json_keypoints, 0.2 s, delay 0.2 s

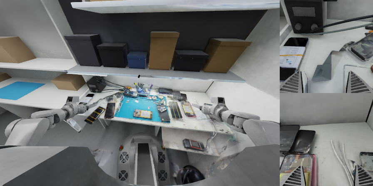R 320 -485 61, 77 -16 -61, -20 -98 1, 95. L 348 467 55, 79 -1 -61, -3 -100 -3, 86. Base. Camera -108 25 590, 75 0 -66, 0 -100 -1
{"right": {"points": [227.5, -465.2, 134.9, 331.6, -428.4, 60.7, 308.9, -541.1, 62.0]}, "left": {"points": [252.5, 468.0, 128.1, 345.8, 414.3, 53.3, 349.5, 520.0, 56.7]}, "base": [0.0, 0.0, 0.000]}

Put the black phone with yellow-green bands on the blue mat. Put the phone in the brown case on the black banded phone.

{"right": {"points": [222.7, -414.8, 135.0, 324.7, -373.0, 60.0, 306.7, -488.1, 61.8]}, "left": {"points": [226.3, 410.7, 127.1, 322.2, 360.4, 52.6, 321.5, 467.3, 56.4]}}
